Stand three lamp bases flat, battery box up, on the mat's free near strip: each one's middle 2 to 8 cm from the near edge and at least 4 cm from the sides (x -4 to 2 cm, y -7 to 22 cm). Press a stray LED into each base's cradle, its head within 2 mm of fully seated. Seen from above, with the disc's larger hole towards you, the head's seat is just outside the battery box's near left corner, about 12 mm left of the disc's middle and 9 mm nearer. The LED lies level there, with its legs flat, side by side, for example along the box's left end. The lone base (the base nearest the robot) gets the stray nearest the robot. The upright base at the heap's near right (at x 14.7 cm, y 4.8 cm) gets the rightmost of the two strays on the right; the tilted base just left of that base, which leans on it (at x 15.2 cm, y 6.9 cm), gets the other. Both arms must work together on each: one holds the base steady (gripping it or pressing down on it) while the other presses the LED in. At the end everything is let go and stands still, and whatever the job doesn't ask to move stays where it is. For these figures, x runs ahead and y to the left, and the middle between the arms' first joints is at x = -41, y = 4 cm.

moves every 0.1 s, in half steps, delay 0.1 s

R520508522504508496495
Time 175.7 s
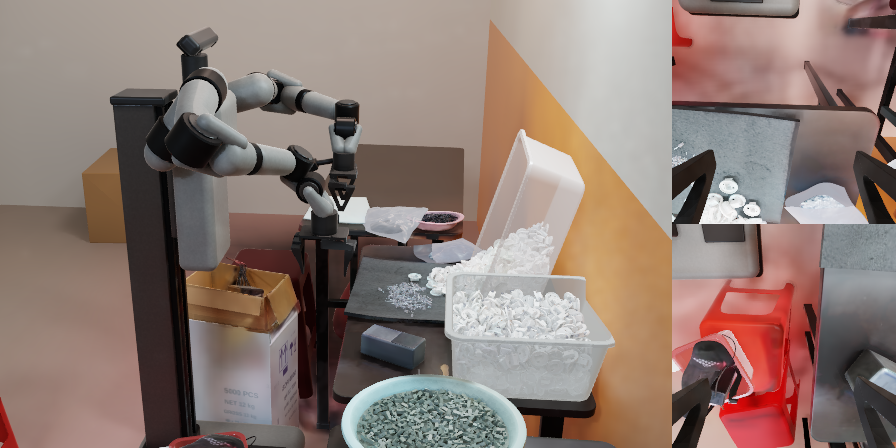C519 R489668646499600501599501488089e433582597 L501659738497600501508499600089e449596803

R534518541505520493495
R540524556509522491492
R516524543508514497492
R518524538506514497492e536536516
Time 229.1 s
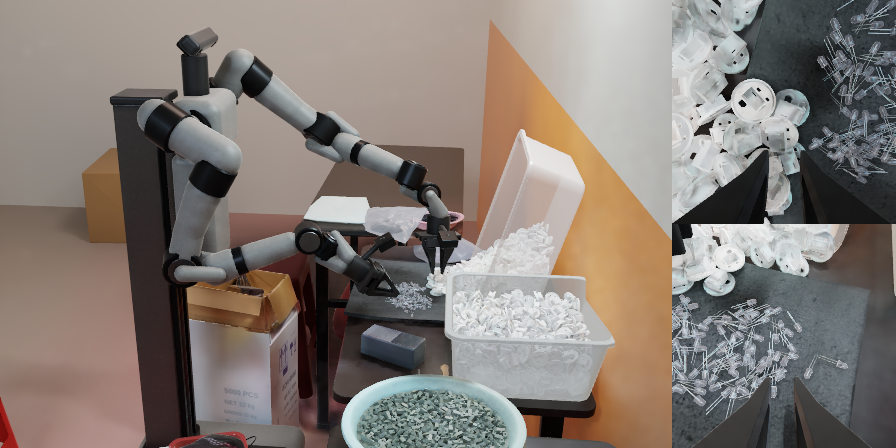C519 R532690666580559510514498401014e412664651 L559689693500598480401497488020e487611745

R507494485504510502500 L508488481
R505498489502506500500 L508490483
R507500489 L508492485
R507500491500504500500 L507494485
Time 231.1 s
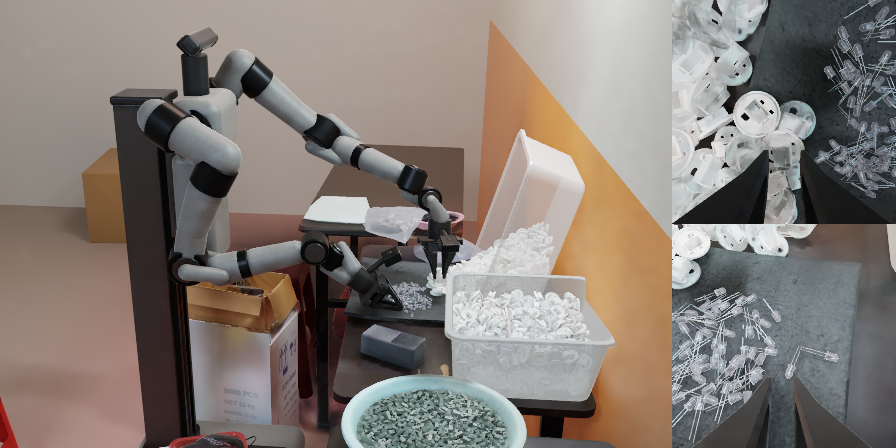C519 R535697663579561508507503400014e414665655 L560691691501598479401498488020e487612742

R504492498
R502496498
hold
hold
hold
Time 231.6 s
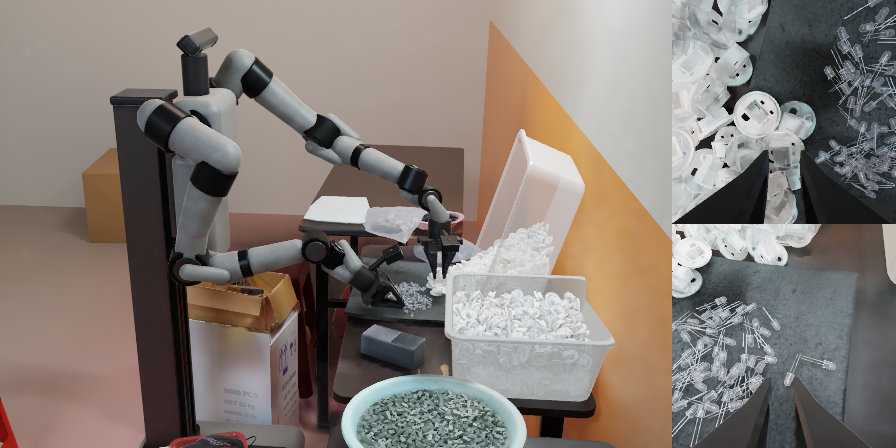C519 R535695663580560508507503400014e414665655 L560691691501598479401498488020e487612742

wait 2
R504502498 L500504500500494500500
R506504497 L502506500500492500500
R508506495 L500510500500492502500
R508508497 L498512500500492502500
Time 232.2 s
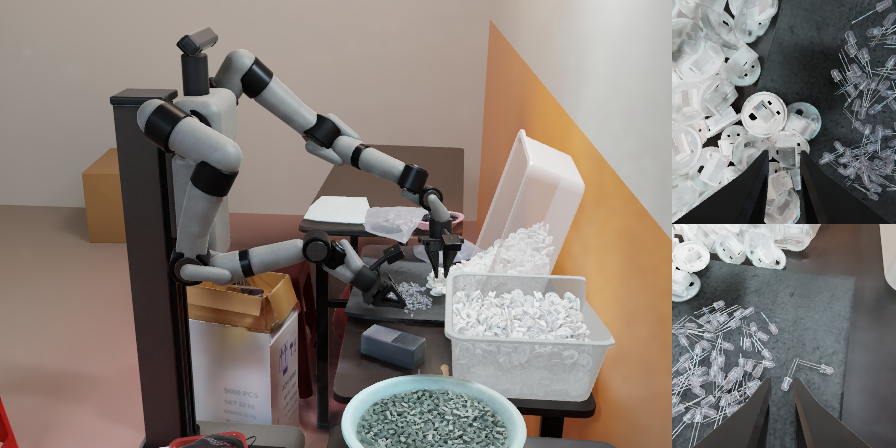C519 R536695662580560507507503400014e415665655 L561691691502598479401499486020e487612742

R510508497 L498514502500492502500
R508506499 L498512500500492500500
R502508500 L496512500
R500508502 L496512498
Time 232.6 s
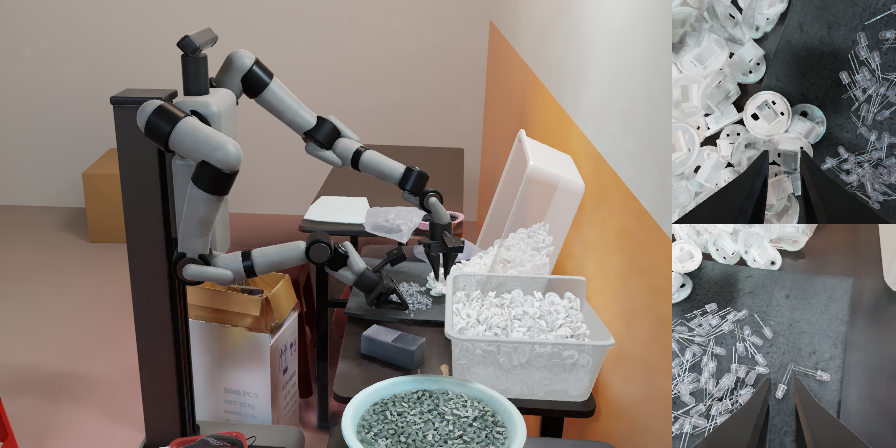C519 R538696661580560507507502400014e416665655 L561693692503598479402499480020e487613740

R496512500 L498512496
R496512500 L498510496
R494512501 L496510500
R492514503 L498510500
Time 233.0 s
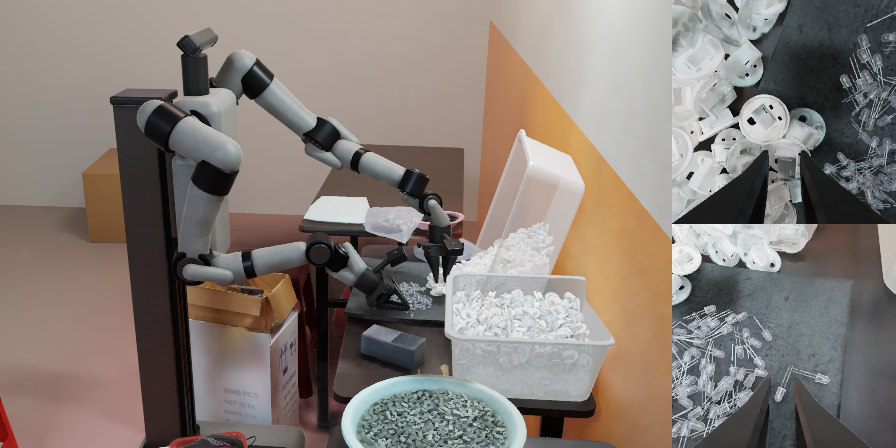C519 R538696661580559507507502400014e416665655 L561694691503598479402499480020e487614740

R494514503 L498508502
R492516503500500502495 L498506500502500502495
R492514503500500502495 L498506500502500502495
R494510501500500502495 L498504498500502500492
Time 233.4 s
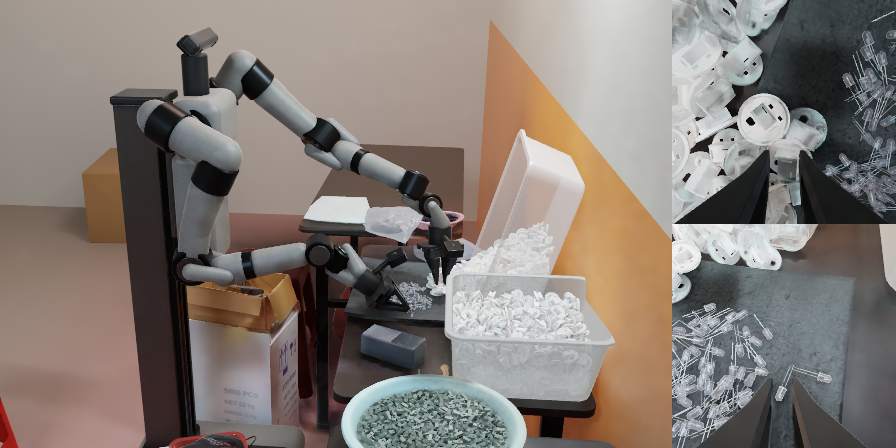C519 R538697662580559507507503400010e416665655 L561695691503598479402499479017e487614739

R496508500500500502495 L498502500500502500494
R496508500500500502495 L498500500500500500495
R494510501 L498502502500500502495
R494510501 L498502500500500500495
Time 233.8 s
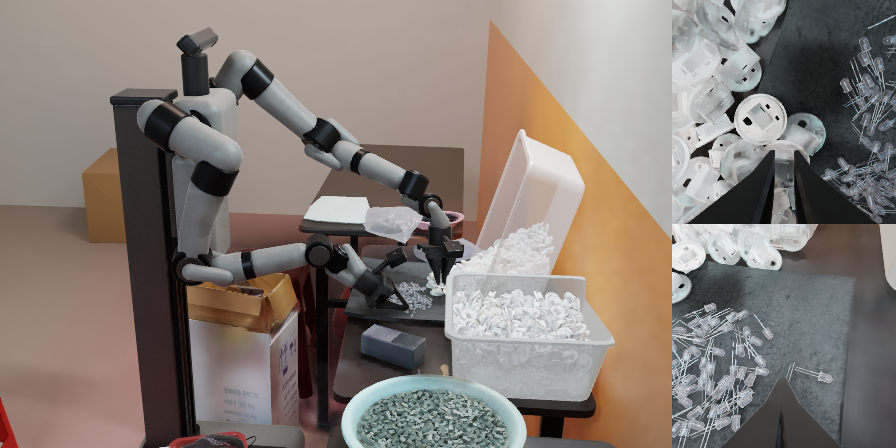C519 R538697662581559507507503400000e416665655 L561695690503598479402499480012e487614739

R494510501 L498502502500500500495
R496508500500500502506 L498502500500500500506
R496506500
R496506500
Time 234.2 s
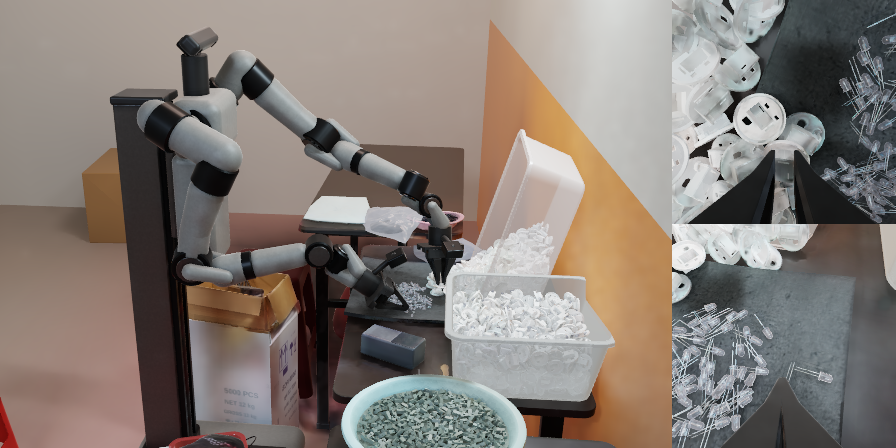C519 R538697662581559507507503400000e416665655 L561695690503598479402499480011e487614739

R496506500
R498504500
R498504500
R498504500
R498504500
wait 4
R502494500500500500515
R504486500500500502515
R504486502500500500511
R510482497
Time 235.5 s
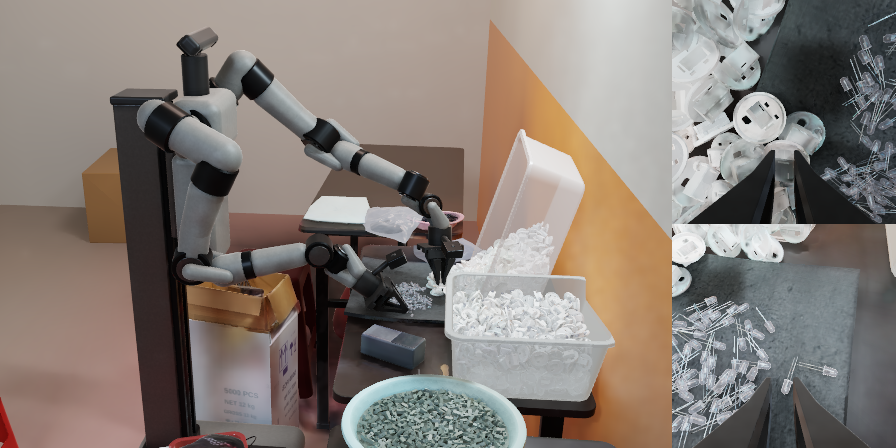C519 R537698662579561507507504400013e416665655 L561695691503598479402499480011e487614739

R510482497
R510482497
R510482497
R510482499
R510484497
R508486499
R506488499
R504492500
R502496500
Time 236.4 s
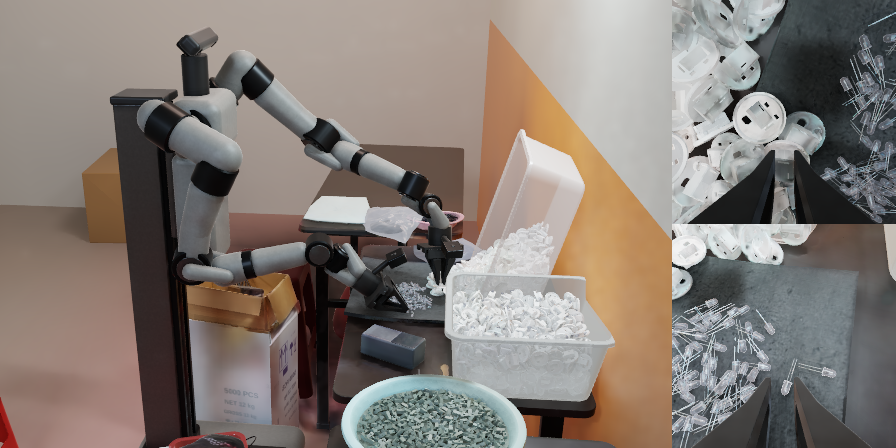C519 R537697662579560507507504400014e416665655 L561695691503598479402499480011e487614739

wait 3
R500502498500492498500
R500506498498486496500
R498512498498486496500
R498512502500492498500
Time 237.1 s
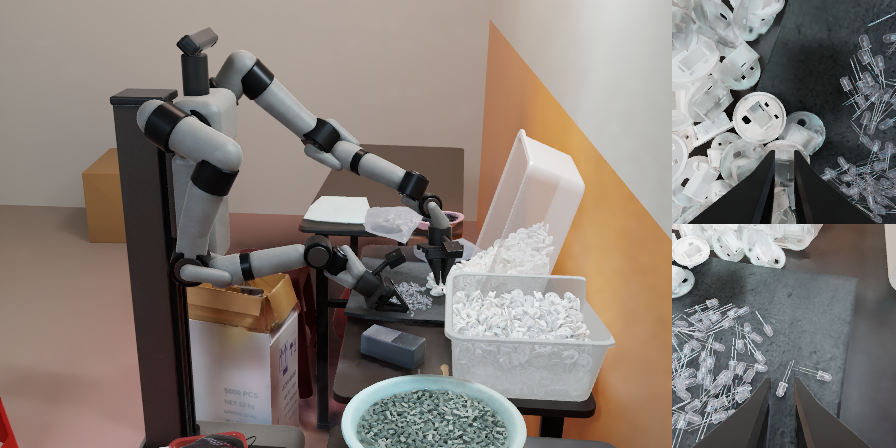C519 R538697661581558510511501401014e415665653 L561695691503598479402499480011e487614739

R496516502
R496514502
R494514503
R494512503502498504495
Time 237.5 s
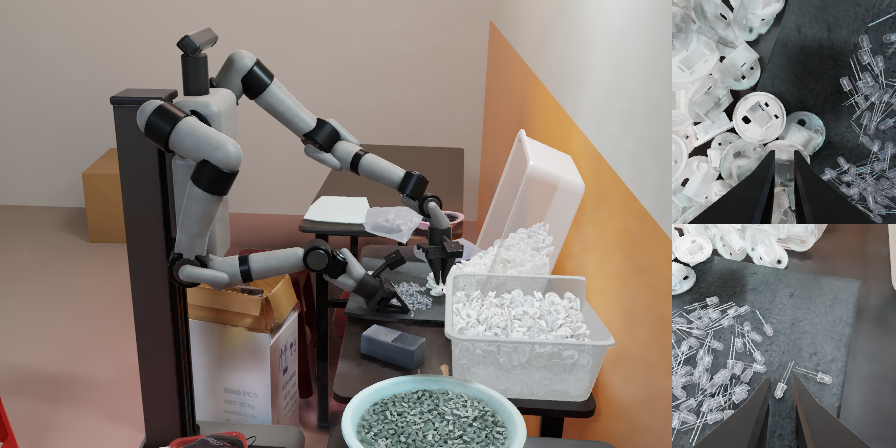C519 R538698661581557511513501401014e415665651 L561695691503598479402499480011e487614739

R496510502502498504495
R496510504502498502495
R494510505502498502495
R494510505502498504495
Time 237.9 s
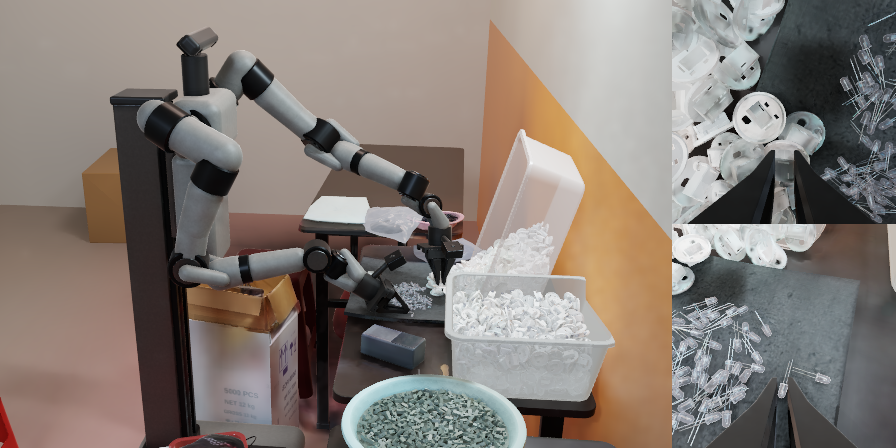C519 R538698661582557512513501401005e415665651 L561695691503598479402499480011e487614739

R496508502
R496506502
R498506500
R498506500500500502506
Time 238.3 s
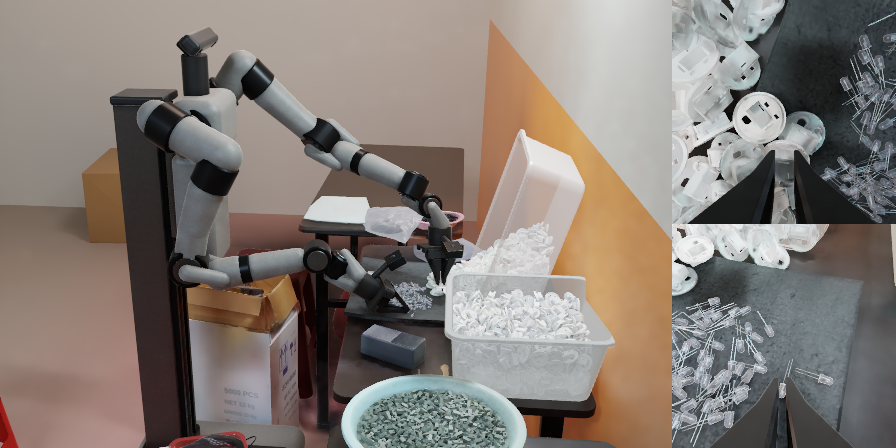C519 R538698661581557513514502401004e415665651 L561695691503598479402499480011e487614739

R498506500
R496506500
R496506500
R496506500
R498504500
R498504500
R498504500
R498504500
R498504500
R498504500
R498504500
R498504500
R498504500 L500488496500504500500
R498504500 L497476492
R498504500 L495468492500506500500
R498504500 L499464492500508498500
R498504500 L500472498502506498500
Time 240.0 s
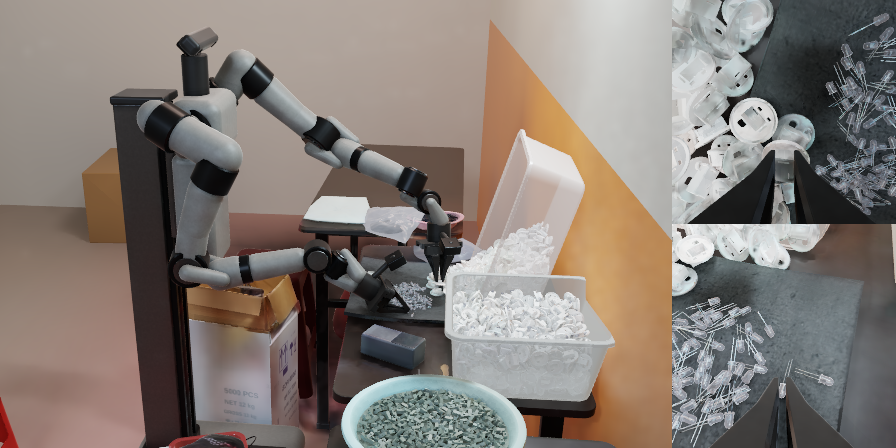C519 R538698661581557513514502401004e415665651 L560691689503598478401499484011e487613741

R498504500 L492480501502512498500
R498504500 L484482500502522496500
R498504500 L480488504501530494500
R498504500 L479494510501534494500
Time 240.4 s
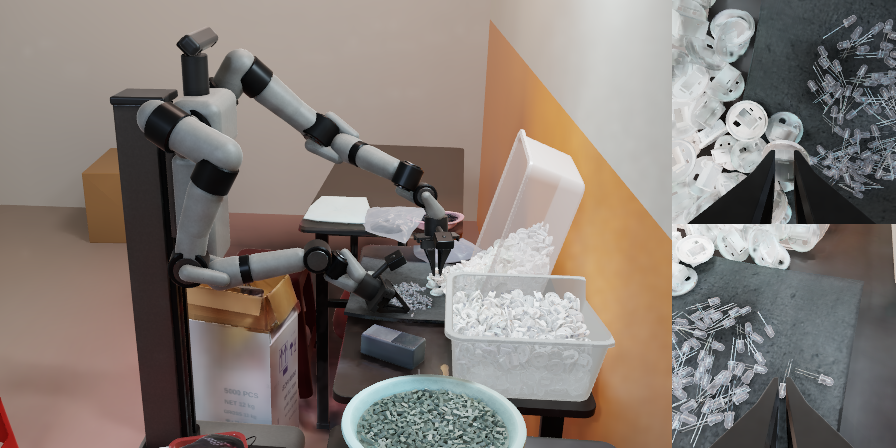C519 R538698661581557513514502401004e415665651 L558688688503598479400502495011e487611746

R498504500 L475500515501536494500
R498504500 L475502515501536492500
R498504500 L475502513503536492500
R498504500 L477502512503538492500
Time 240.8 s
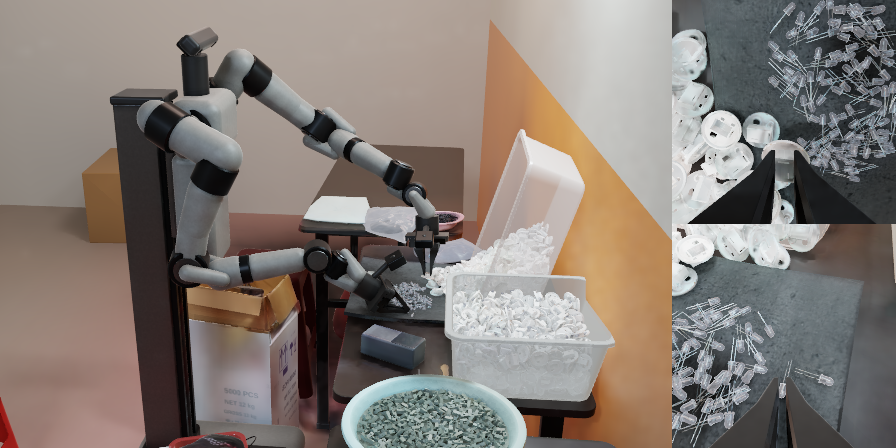C519 R538698661581557513514502401004e415665651 L552688689502598478403507521011e485610754

R498504500 L477500512503538490500
R498504500 L477500514503538490500
R498504500 L477500512503538490500
R498504500 L479500512503538490500
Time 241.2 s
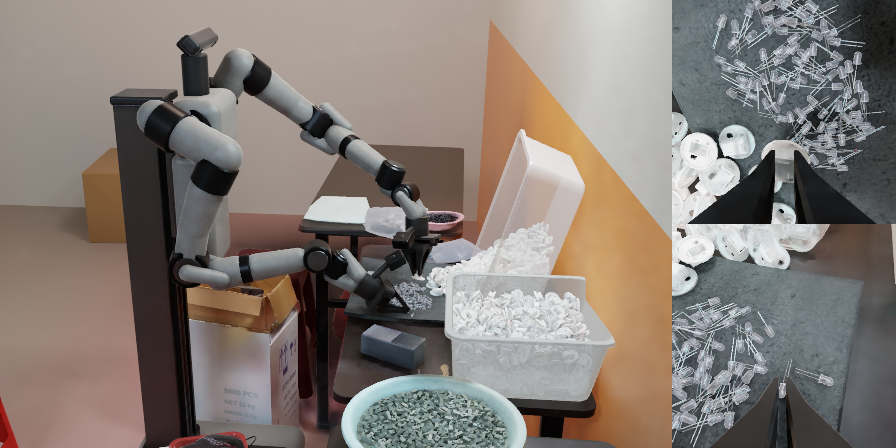C519 R538698661581557513514502401004e415665651 L546689691502598479413512547011e483609760

R498504500 L479500510501538490500
R498504500 L479500510501538490500
R498504500 L479500512503538490500
R498504500 L479500510503538490500
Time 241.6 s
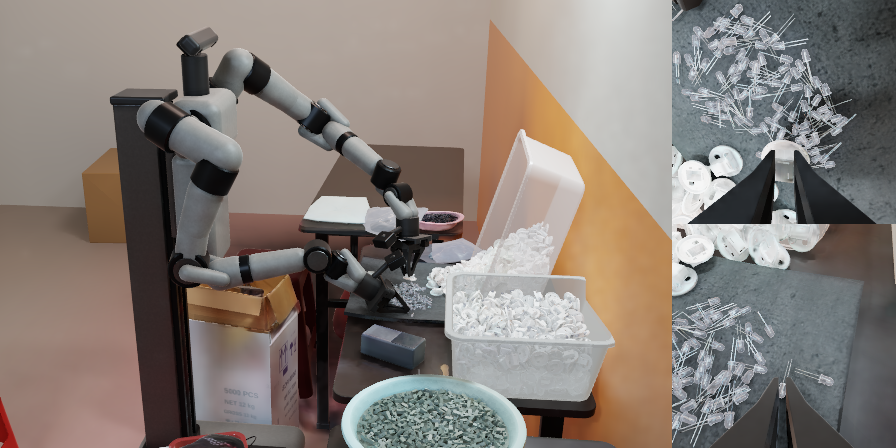C519 R538698661581557513514502401004e415665651 L540690692502598479430516570011e482607765

R498504500 L479498508503538490500e492498517
R498504500 L477500508503538492500e492498517
R498504500 L475502509501538492500
R498504500 L477504512501538492500
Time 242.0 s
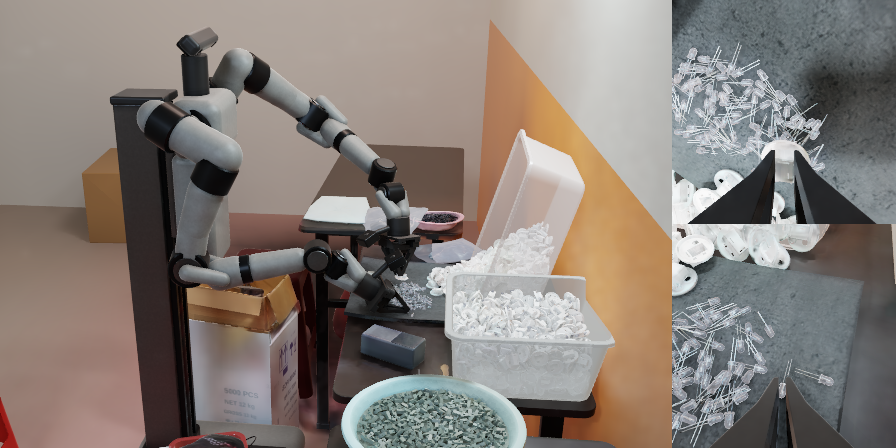C519 R538698661581557513514502401004e415665651 L535690693503598480453519586011e480605767

R498504500 L475504511503538492500
R498504500 L479500508503538490500
R498504500 L479498506501536490500
R496504500 L477502506501534492500
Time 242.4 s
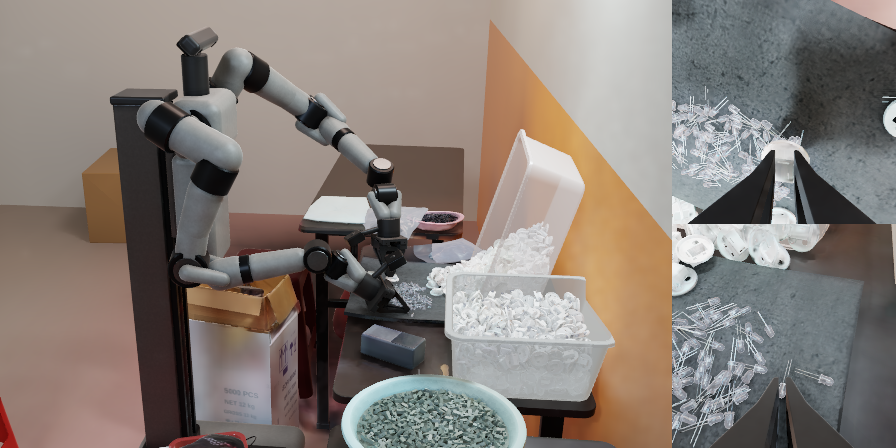C519 R538698661581557513514502401004e415665651 L529691695503598480479520596011e480604769

R498504500 L483502508501524494500
R498504500 L483502506501520494500
R498504500 L481502506501524494500
R498504500 L475506507501526494500
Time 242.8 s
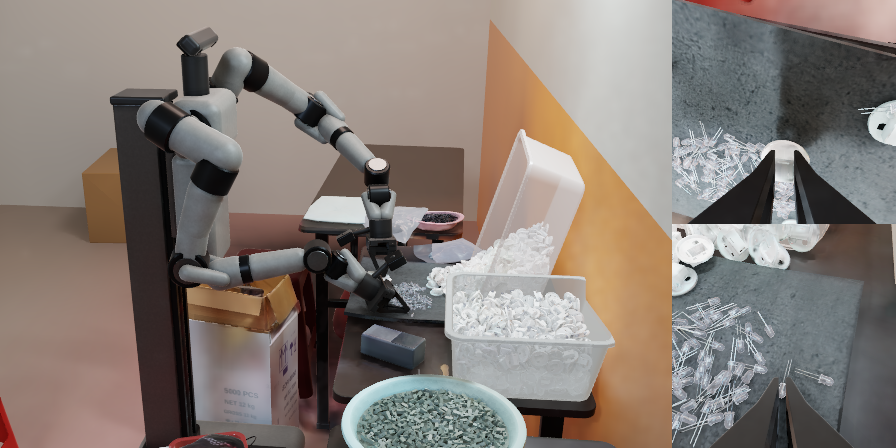C519 R538698661581557513514502401004e415665651 L524692696503598480498520598011e479603770

R498504500 L484504504502516496500
R498504500 L488504503502512498500
R498504500 L488506503502514496500
R498504500 L486516501502512496500
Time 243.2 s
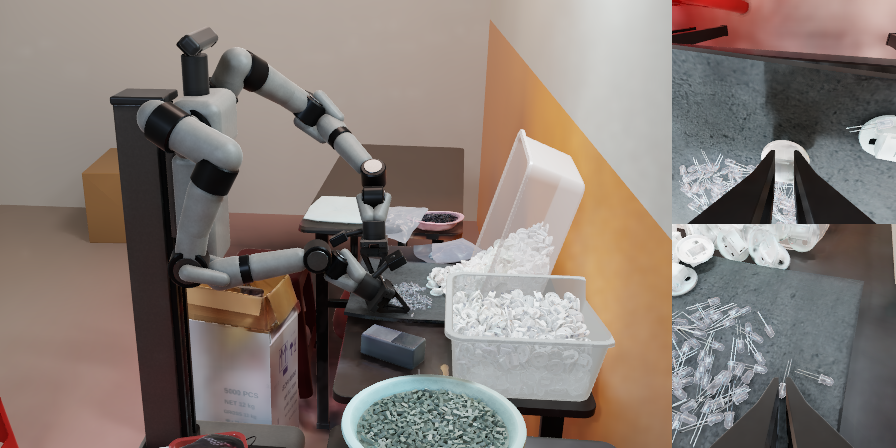C519 R538698661581557513514502401004e415665651 L521693696503598480509519598011e479603771

R498504500 L490520501500508498500
R498504500 L498520500
R498504500 L498522502e498522498
R494502501 L500514500502502500514e498518500
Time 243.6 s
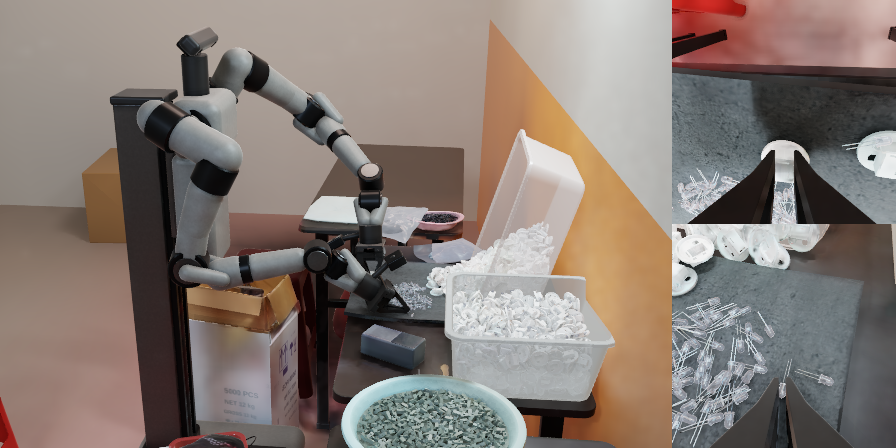C519 R538698661581557513514502401004e415665651 L519697697504598480514519597011e478604771

R488500503 L502504498500500500510
R490490503496496502500 L502502500502500500505
R494480501494492505500 L504500502
R502472502492484505500 L504490500495488507500
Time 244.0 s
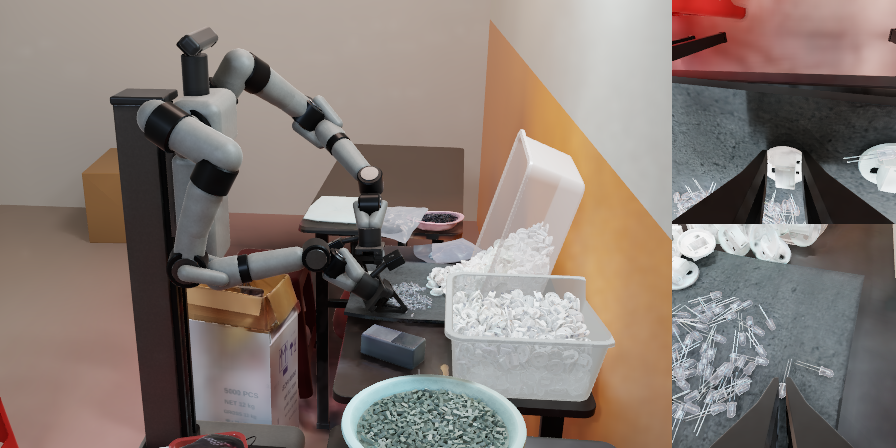C519 R536698661580559513515501401004e414664650 L518698697503598480514519597021e478606771

R508464503492482503500 L504480500489478513500
R511466505494486499500 L504482502491482509500
R513468505496492496500 L507490507496490504500
R505470514494482499500 L506494501491482511495
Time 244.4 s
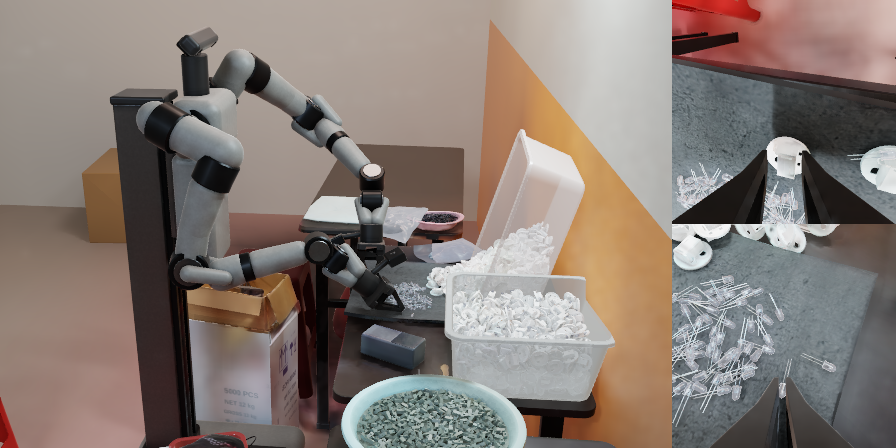C519 R535697661574565518524498403004e416663644 L518696696499597475503525597021e477606773

R502468520490470501500 L510494501486472518495
R500466520486464501500 L513498507486468522492
R500468522486462501500 L509502509488468523493
R497470524488460501500 L509500505488470523494
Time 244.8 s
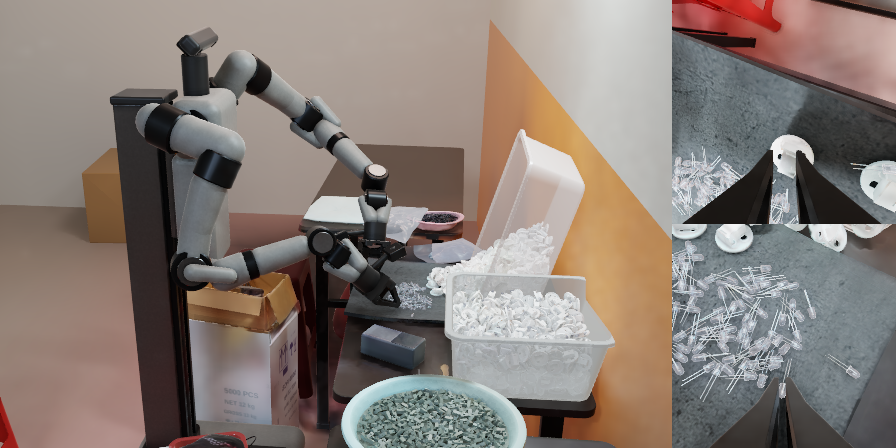C519 R533696666565570528543495410004e420659634 L518695696491593465483533593012e476607774

R496472523490460501500 L511498505488470523495
R496474523492460499500 L511500507491470525495
R493476529494458499500e532448436 L509500507491472527500
R493478525496458496500e530446441 L509500505491472527500
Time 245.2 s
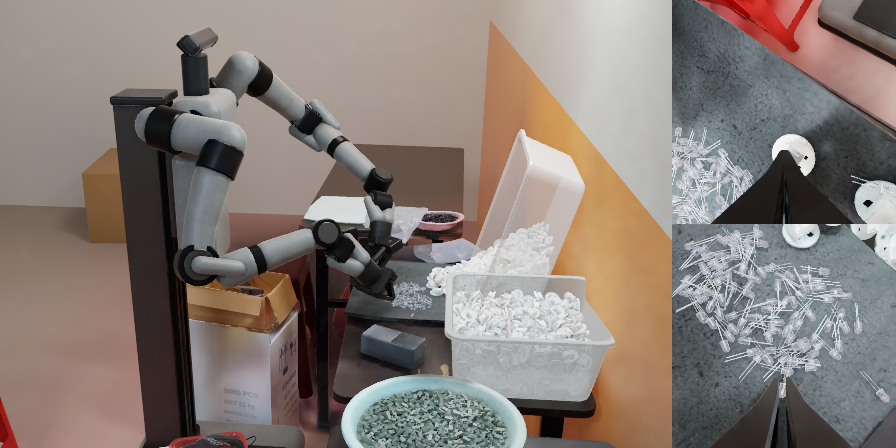C519 R529695671552575540567493426004e425652622 L519694696483587454458536583000e475610775

R496472523497456494500 L510500503491472527500
R497474524499456492500 L508500503493474529500
R493476529499456492500 L509500505493474529500
R491478527501458492500 L508496499491476529500
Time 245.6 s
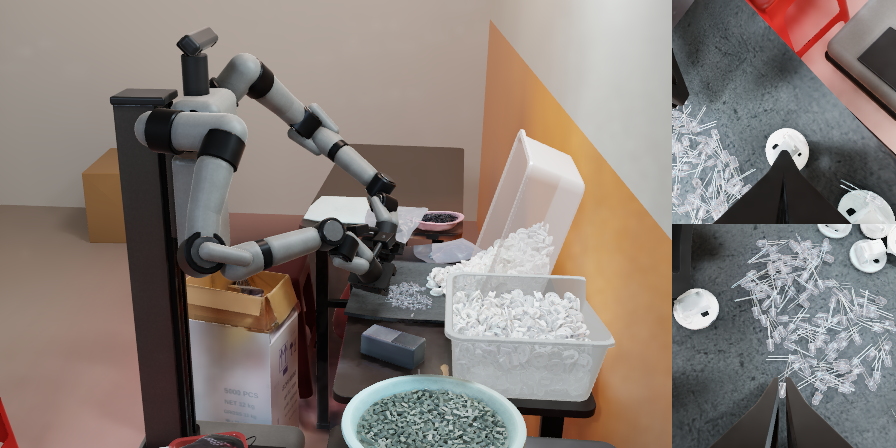C519 R526694675538576553586493449004e429643613 L520694697476580445436529571000e475612775

R493476527503458490500 L508498499491476531500
R493478527507458489500 L508498501493476533500
R491480529507458489500 L506498499495478533500
R489480529509458487500 L508498499495480533500
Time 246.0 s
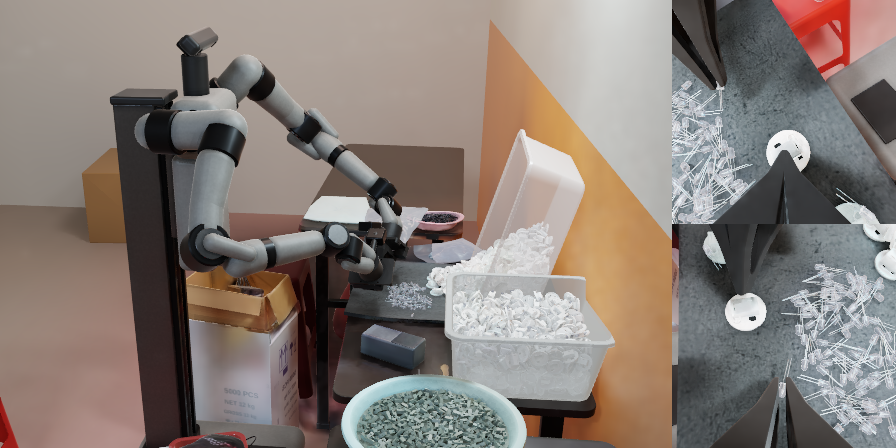C519 R522693680523573564596492474004e432638610 L521694697469570436419516557000e474615774

R489478531510460485500 L508496499495480531500e495524494
R496480521507474489500 L506498497496488521500e496518498
R498482520507480489500 L500500498496492517500
R499478524509476487500 L504498498496490519500
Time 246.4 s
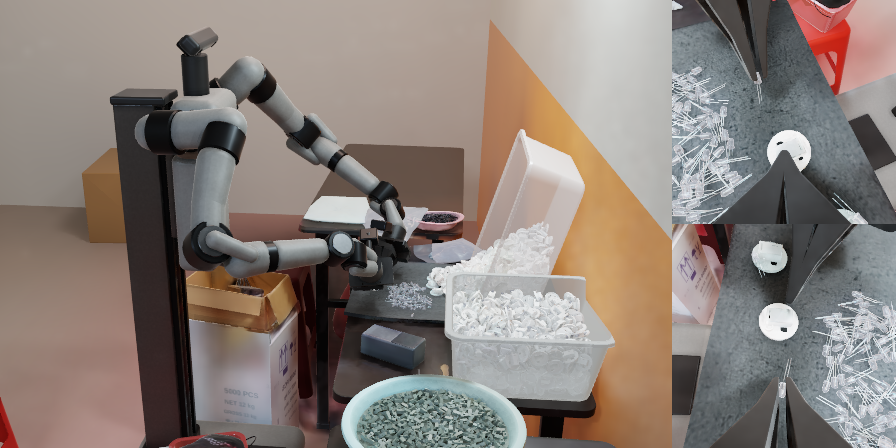C519 R519692683512569571599488494004e433637610 L522694697464562430412502547000e474619773

R497478526511474487500 L508496499499492512500
R497478524511474487500 L506498499
R499478524511476487500 L504496498
R504480518507484489500 L504496500
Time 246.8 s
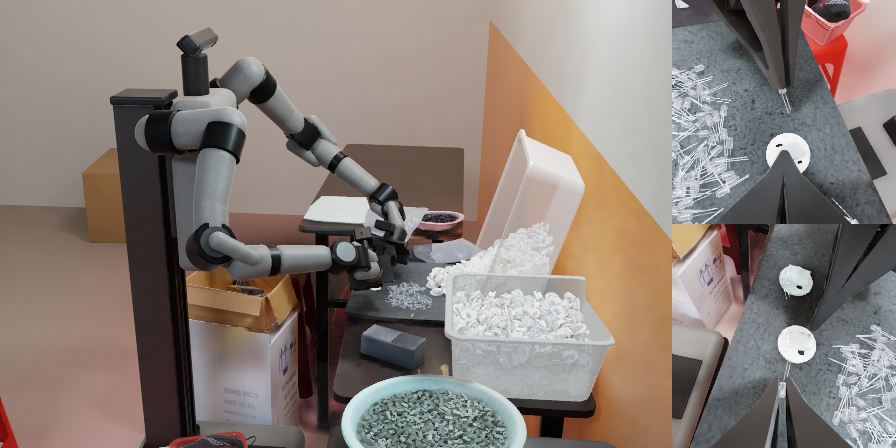C519 R517692686503564577598484509004e435638611 L522694697463559428410496544000e474619773

R506482519507488489500 L504496500
R504482522507488489500 L504496500
R504484520505490491500 L504498500
R504484520505490491500
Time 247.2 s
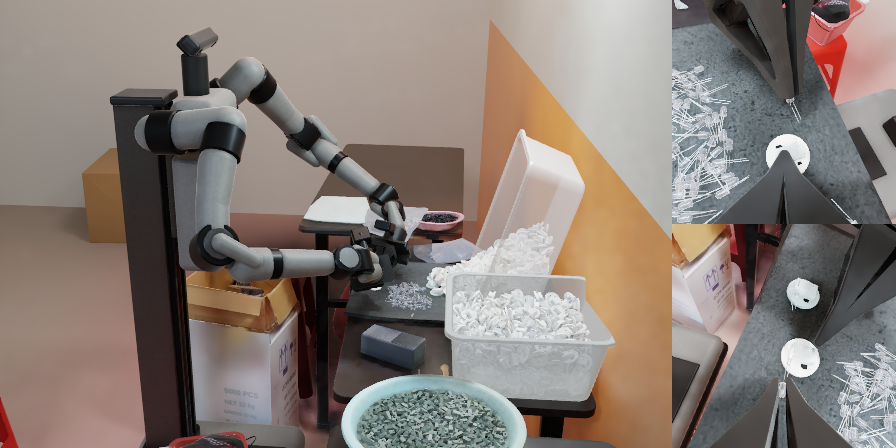C519 R516692688500561579597481515004e436639613 L522694697462559428410496544000e474619773

R504484520505490489500
R504484518503492492500
R504484518503494492500
R506486517501494492500
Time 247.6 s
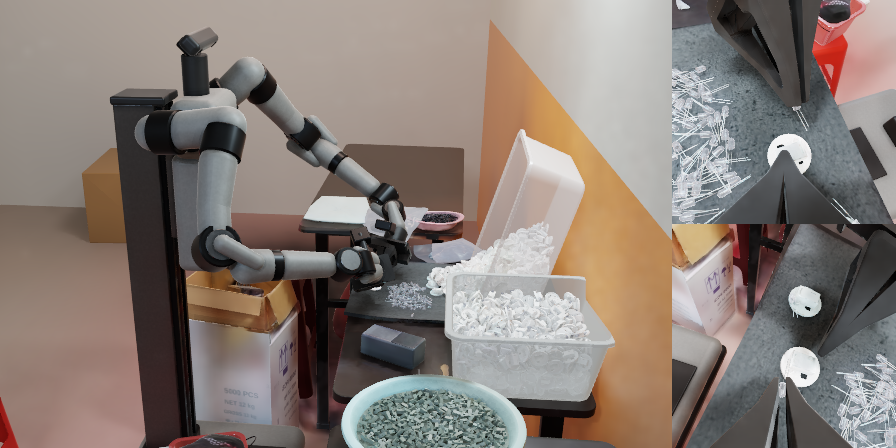C519 R516692690498560580596480517004e436640614 L523694697462559428410496544000e474620773

R506488519501496494500
R504488520501496494500
R506488519503496494500
R506488517501496494500
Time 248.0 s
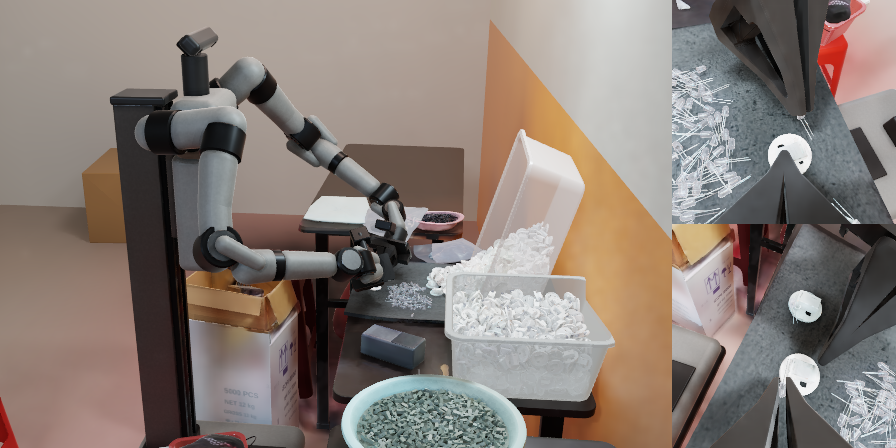C519 R516693692498559580596479518004e437641615 L523693697462559428410496544000e474620773

R506488517501496494500
R506486517501496494500
R506484515501498492500
R505484512501496492500
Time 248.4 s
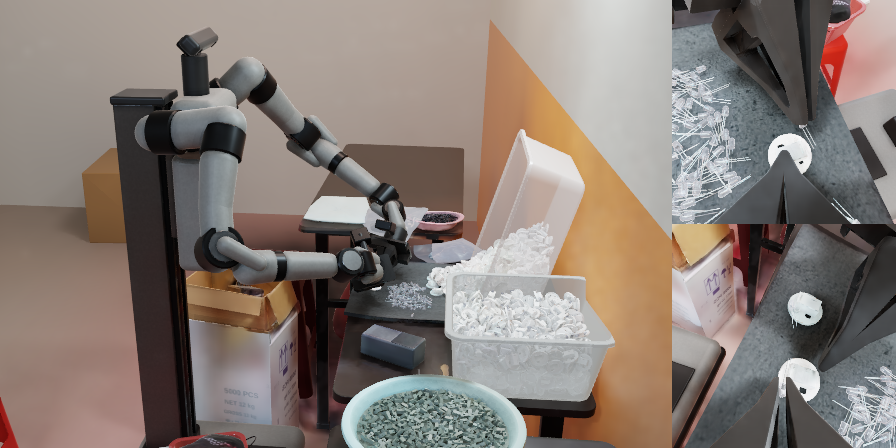C519 R516694693498560580596479518004e437641616 L523693697462559428410496544000e474620773

R505484512503498494500
R505484510503498494500
R507484509503498494500
R505486510501498494500
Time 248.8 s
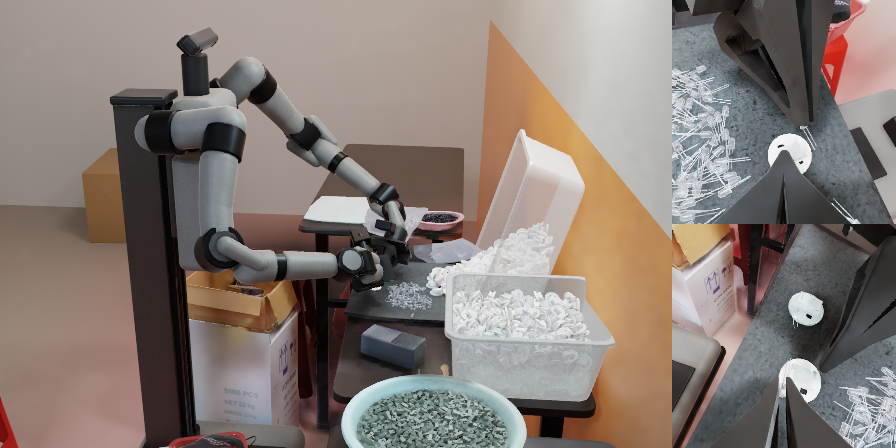C519 R516693693498560580596479519004e438641616 L523693697462559428410496544000e474620773

R505490506
R502494504
hold
hold
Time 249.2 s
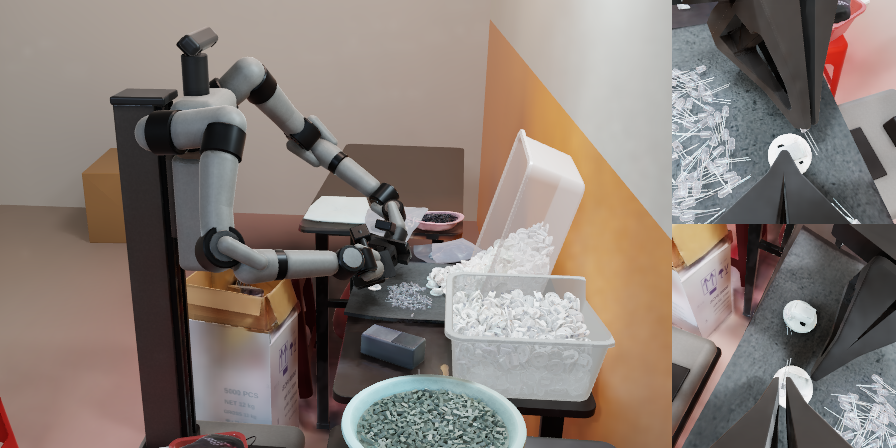C519 R517692694498559581595477519004e438641616 L523694697462559428410496544000e474620773

hold
R498498500 L497498494
R496498500 L495498488
R496498500 L492498485
R494500499 L492496485
R494502497 L492498485
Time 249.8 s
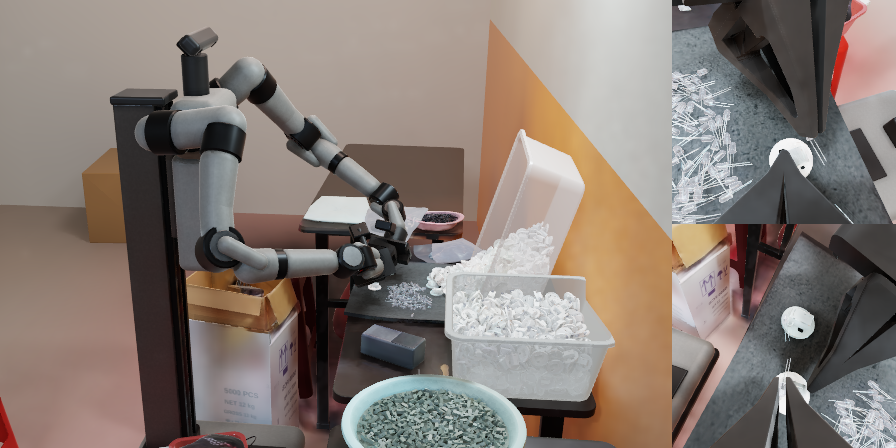C519 R517691695499559581595475520004e438641616 L522693696463559428410495543000e474619772

R496502496 L495498488
R498504496 L495504492
R498506498 L496508496
R498508498 L496510496
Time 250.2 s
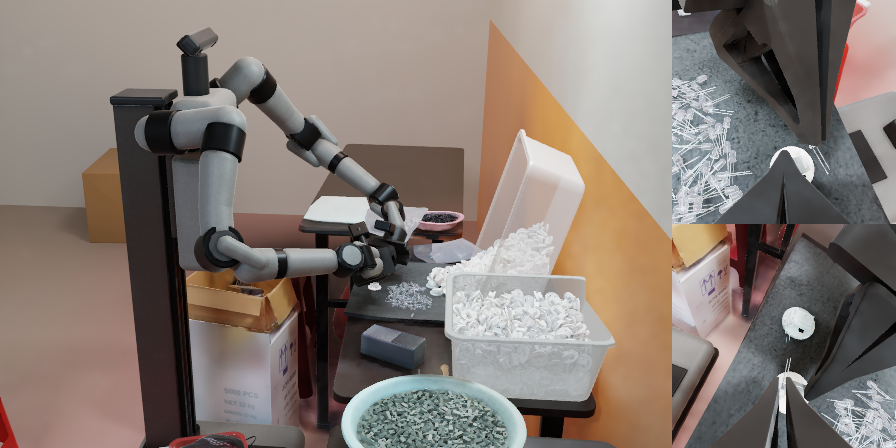C519 R517690695499559581595475520004e438641616 L522693694462558428410496543000e474620772

R500506498 L498512500
R500508498 L496514500
R500508498 L496510500
R500506498 L498508502
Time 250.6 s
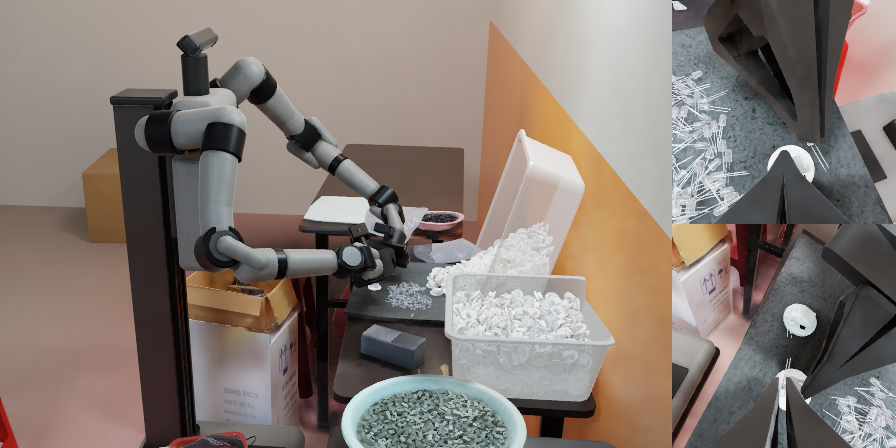C519 R517691694499559580595476520004e438641616 L521695695462559428410495543000e474620771

R500506500 L498508504
R500506500 L496510504
R498506500 L492512505
R498504500 L495512507
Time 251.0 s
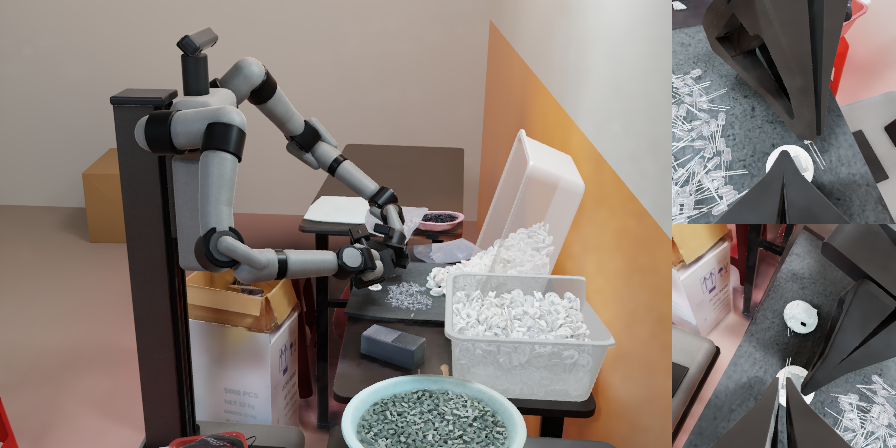C519 R517692694499560580595476519004e438641616 L521695695462558428410496544000e474621771

R498504500 L495512507
R498504500 L494510505
R498504500 L494510505
R498504500 L494510505
